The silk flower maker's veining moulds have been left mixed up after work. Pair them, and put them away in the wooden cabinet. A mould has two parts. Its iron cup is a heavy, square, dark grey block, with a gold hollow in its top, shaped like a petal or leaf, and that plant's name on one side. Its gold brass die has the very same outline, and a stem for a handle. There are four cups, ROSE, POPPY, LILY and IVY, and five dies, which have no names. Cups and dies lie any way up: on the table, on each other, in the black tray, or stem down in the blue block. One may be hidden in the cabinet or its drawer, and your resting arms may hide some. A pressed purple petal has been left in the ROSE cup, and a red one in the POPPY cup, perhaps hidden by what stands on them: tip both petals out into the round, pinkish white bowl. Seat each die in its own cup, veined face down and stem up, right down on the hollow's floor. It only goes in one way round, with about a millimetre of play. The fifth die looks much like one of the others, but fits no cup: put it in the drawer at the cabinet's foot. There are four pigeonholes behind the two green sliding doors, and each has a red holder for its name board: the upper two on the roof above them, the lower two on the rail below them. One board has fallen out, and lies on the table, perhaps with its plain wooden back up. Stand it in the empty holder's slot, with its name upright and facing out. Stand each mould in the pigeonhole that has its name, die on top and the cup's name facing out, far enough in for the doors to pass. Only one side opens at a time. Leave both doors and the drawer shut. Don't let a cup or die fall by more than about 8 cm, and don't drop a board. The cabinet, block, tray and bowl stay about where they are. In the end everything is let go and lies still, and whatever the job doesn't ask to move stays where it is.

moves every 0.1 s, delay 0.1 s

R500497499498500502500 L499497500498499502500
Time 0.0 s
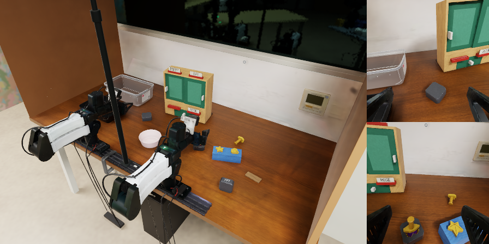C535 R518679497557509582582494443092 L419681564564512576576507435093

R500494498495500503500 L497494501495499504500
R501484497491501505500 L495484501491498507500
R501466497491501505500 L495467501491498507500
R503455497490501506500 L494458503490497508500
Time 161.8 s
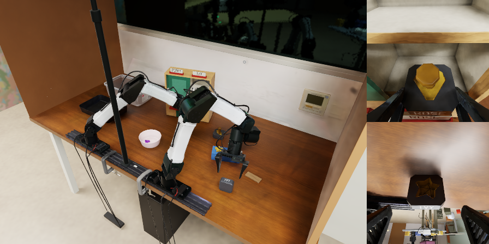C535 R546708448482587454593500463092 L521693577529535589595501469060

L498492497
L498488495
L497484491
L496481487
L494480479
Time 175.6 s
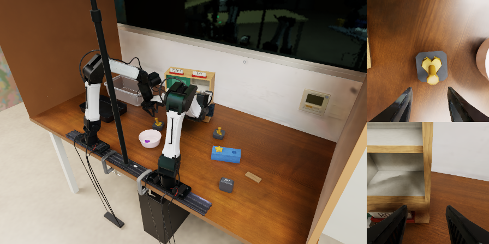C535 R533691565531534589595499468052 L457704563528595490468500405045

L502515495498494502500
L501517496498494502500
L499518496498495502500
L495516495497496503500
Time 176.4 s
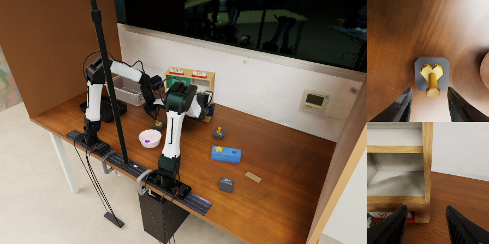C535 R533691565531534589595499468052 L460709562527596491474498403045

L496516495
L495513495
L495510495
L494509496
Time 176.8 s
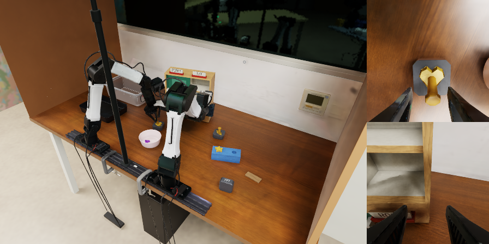C535 R533691565531534589595499468052 L460711561527596491475498403045

L495508496
L495508496
L494508496
L495507497
L497504498
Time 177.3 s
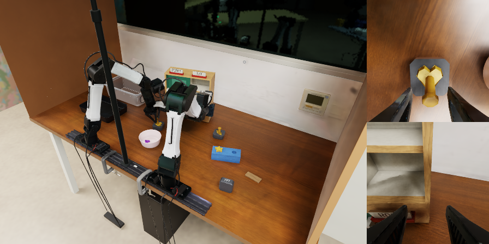C535 R533691565531534589595499468052 L459712561526596490475497403045

L499501500
hold
hold
hold
L500500500500500499460
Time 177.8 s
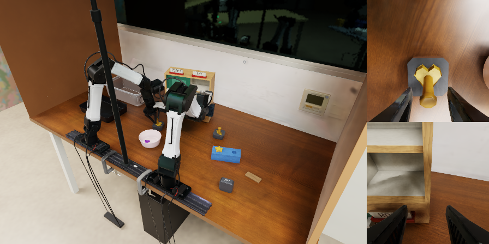C535 R533691565531534589595499468052 L459713560526596490475496403045

L500500500500500499460
L500500500500500501480
L500500499500500502483
L501500500501500503483
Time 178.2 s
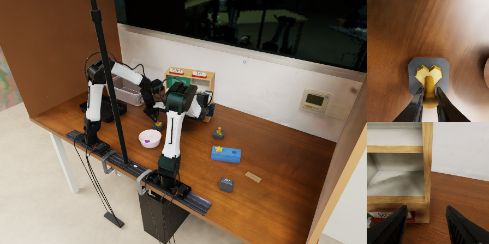C535 R533691565531534589595499468052 L459713560526596490475497403018

L502500500502500503483
L503500501502500504490
L503500501502500505490
L503500501502500505490
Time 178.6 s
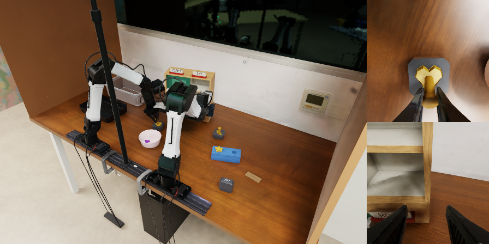C535 R533691565531534589595499468052 L459713560524597491475498403018

L503500501502500504490
L503500501502500504490
L503500501501500504490
L503500501501500504490
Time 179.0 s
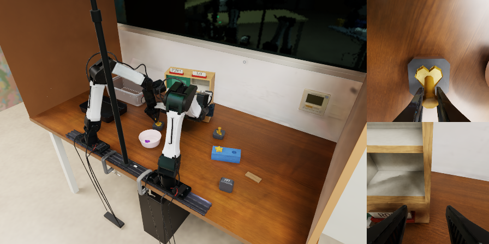C535 R533691565531534589595499468052 L459713560520598493475498403018

L503501501502500504490
L503501501502499504490
L503501501502499504490
L503501501502500505490
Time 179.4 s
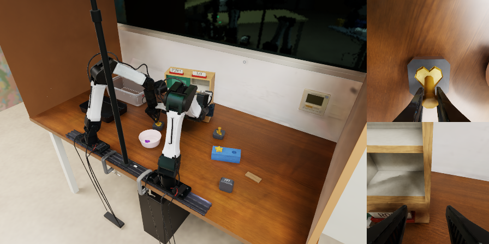C535 R533691565531534589595499468052 L460713560517598494475499403018

L503501501502500505490
L503501501502500504490
L503501501502500504490
L503501502501500504490
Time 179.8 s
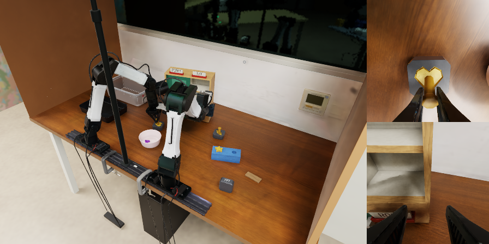C535 R533691565531534589595499468052 L460714560513599496475499403018

L503501502501500504490
L503501501502500504490
L503502501502500504490
L503502502502499505490
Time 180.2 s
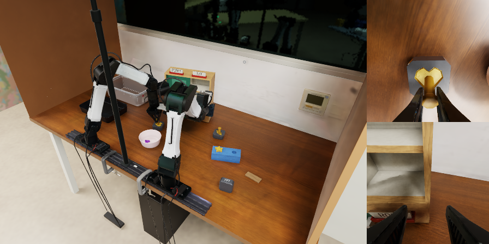C535 R533691565531534589595499468052 L460714560509600497474500403018

L503502502502499505490
L503502502502500504490
L503502502502500504490
L503502502502500504490
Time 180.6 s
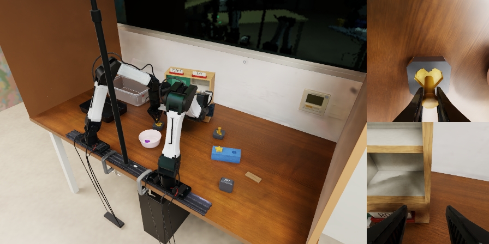C535 R533691565531534589595499468052 L460714560505600498474500403018

L503502502502500505490
L503502502502500505490
L503502502503499504490
L503503502502499503490
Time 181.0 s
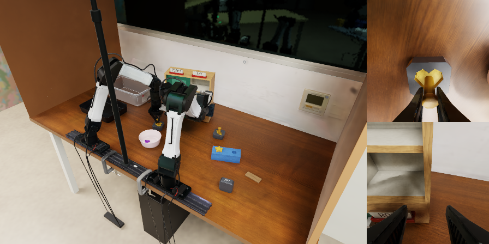C535 R533691565531534589595499468052 L461714560501600500474500403018

L503504502502499503490
L503504502501500503490
L503504502
L502504502
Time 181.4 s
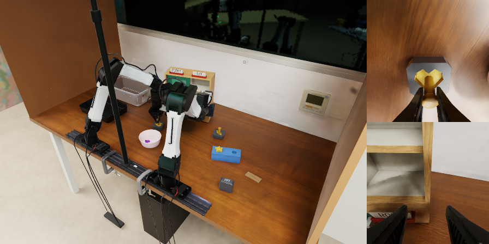C535 R533691565531534589595499468052 L461714560499600500475500403018

L502504501
L502504501
L501504501
L501504501
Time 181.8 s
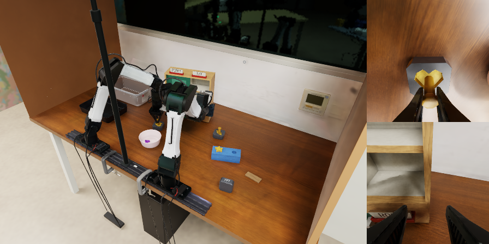C535 R533691565531534589595499468052 L461714560498600500475500403018

L501504500
L501504500
L501504500
L501504500
L501504500
L501504500
L501504500
L501504500
R502500502502500499500 L501504500501500500523
R503500504504500498500 L501504500501500501523
R503503506507501498500 L500503500500500501518
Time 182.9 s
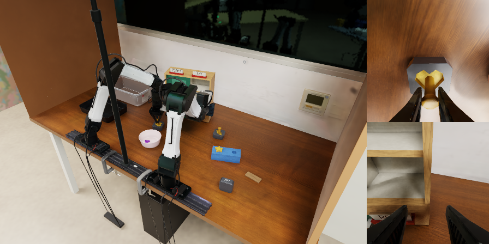C535 R533689565531531590595499468052 L461715560498600501474500403031

R504510507507501498500 L500498501
R503515507505501499500 L501483501
R503516508504501500500 L501471501
R504513511503501501500 L503467503500499491508
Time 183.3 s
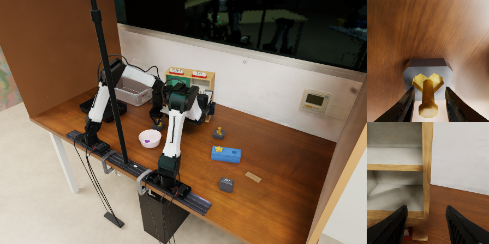C535 R534689569532518593595498468052 L460715559493600499474497403039

R506509515502501501500 L507467506499499483508
R509503519503501501500 L502472504497499478512
R511494523505501500500 L495479502494500476509
R508493518504502500500 L490487499492502477513
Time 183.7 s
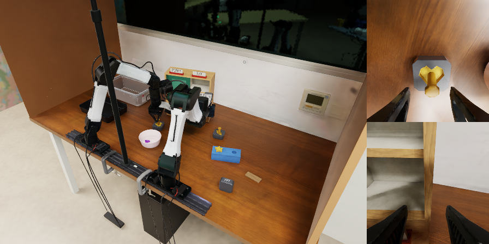C535 R535692572532518593595498468052 L461710561508600500477502403053

R506496511503502500500 L489490497492503477509
R504497507 L489491496492504476512
R505497506 L489492496493504476508
R506497506 L489493496493505476512
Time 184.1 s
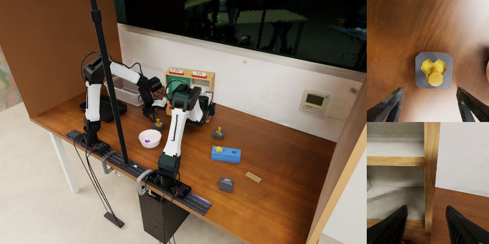C535 R535692574532516593595498468052 L457710563530595495479502402069

R506497506 L489494495493505477508
R504498504 L489495495493505477511
R503499502 L490495495494505476508
R502499501 L491495495495505476510
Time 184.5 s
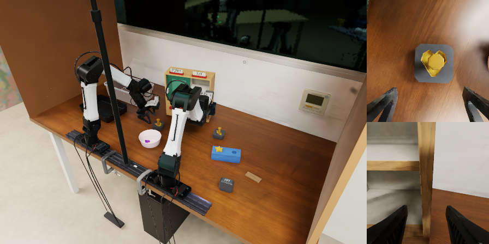C535 R536691575533515593594499466052 L452713564549587490480500402084

L491494495495505476507
L492494495495505475500
L493494495495505475500
L494496493495506476500
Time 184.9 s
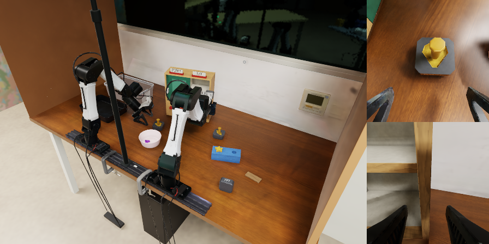C535 R537691575534515593594499466052 L448715565566574487480501402092

L495499492494506477500
L497497491495505483500
L498496491495505483500
L499495493496504482500
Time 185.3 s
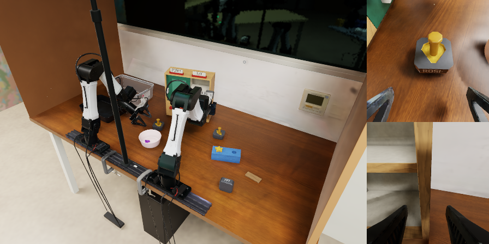C535 R537691575534515593594499466052 L447717565577561483478501402092

L498498494495503482500
L498497492494503483500
L499495492495503484500
L500494492495503484500
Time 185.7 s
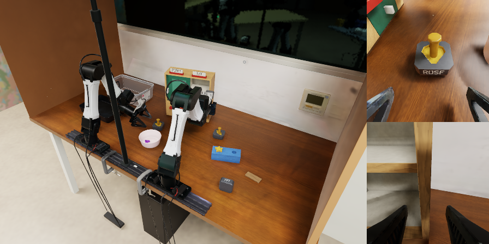C535 R537691575534515593594499466052 L447718565585549481478501403092

L500493493495502486500
L500493493494502488500
L499493493494502490500
L499494494495501490500
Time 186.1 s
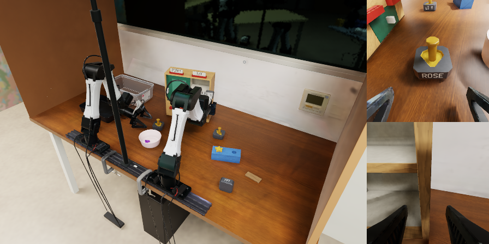C535 R537691575534515593594499466052 L448719564590539479476502403092

L499494495496501491500
L498494494494501492500
L497494495495501494500
L497494495496501495500
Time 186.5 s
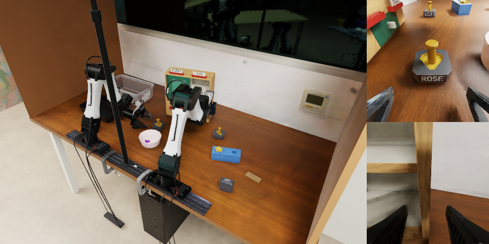C535 R537691575534515593594499466052 L448719564592534478476503403092

L497494496497501496500
L497494496497501496500
L498495497498500497500
L498497498
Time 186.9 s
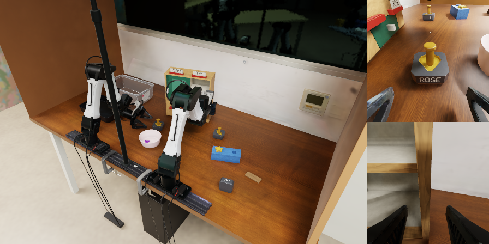C535 R537691575534515593594499466052 L448718563592531477476501403092

L499498499
hold
hold
hold
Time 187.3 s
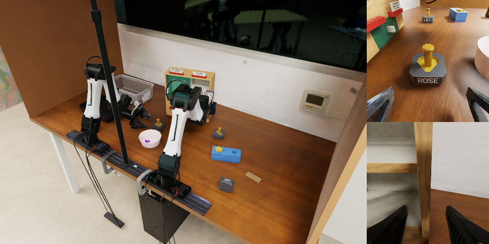C535 R537691575534515593594499466052 L448717563593529477476500403092

R499500500500499500460
R499500500500499500460
R498500499500500500470
R497500499500502500488
